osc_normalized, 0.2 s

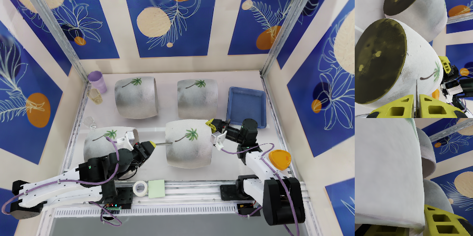R 264 -149 203, 48 87 -11, 41 -11 91, 10. L 148 86 257, 66 -63 -42, 11 -46 88, 4. Camera -153 -22 988, 50 1 -86, -2 -100 -2

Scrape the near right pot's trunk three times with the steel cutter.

[0.000, 0.000, 0.000, 0.000, 0.000, 0.000, 0.86, 0.011, -0.122, 0.129, -0.044, 0.003, -0.027, 1.00]
